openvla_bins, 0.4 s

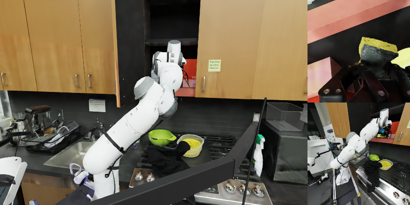R 145 -160 1303, 5 64 77, -86 -36 36, 40. Camera 861, 0 -98 -22

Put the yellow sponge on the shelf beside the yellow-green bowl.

128 120 123 128 128 128 204
